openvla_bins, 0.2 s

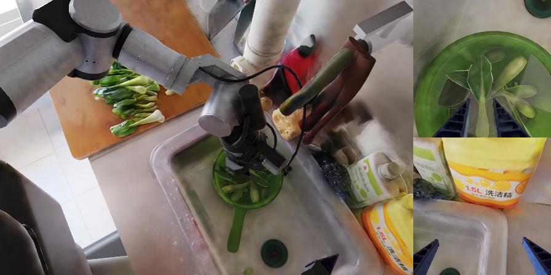R 273 261 546, 63 -27 73, 63 73 -28, 103. L 121 86 790, 33 58 74, -64 72 -27, 29. Camera 854, 0 -34 -94

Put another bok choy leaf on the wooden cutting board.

128 128 128 128 128 128 255 130 131 132 128 128 128 72
